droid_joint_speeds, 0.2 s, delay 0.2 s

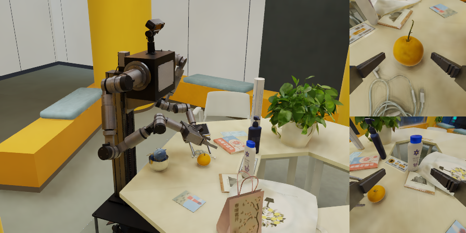R joints 102 -70 -94 -117 44 69 -17, 507 -197 205, 71 50 -50, 58 -82 0, 92. L joints -69 -104 150 -107 26 56 1, 411 -40 59, 50 -58 -65, -76 -64 -1, 92. Torso joints 623. Base. Camera 886 -1638 887, -35 87 -34, 93 37 0

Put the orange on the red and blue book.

[0.00, 0.00, 0.00, 0.00, 0.00, 0.00, 0.00, 0.00, -0.11, -0.10, -0.10, 0.34, -0.02, -0.20, -0.04, 0.06, 0.000, 0.000, 0.000, 0.00]
